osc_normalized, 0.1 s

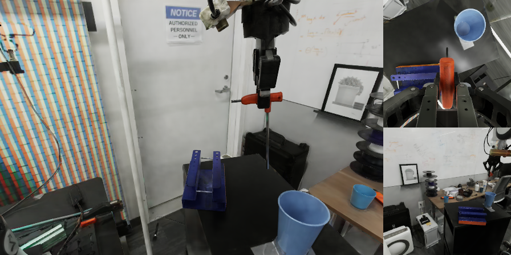R 505 -44 328, 7 -6 -100, -62 -78 0, 20. Camera 206 -310 439, 43 81 -41, 88 -48 -2

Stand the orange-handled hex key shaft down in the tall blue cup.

[-0.004, -0.081, -0.030, -0.014, -0.021, -0.001, 1.00]
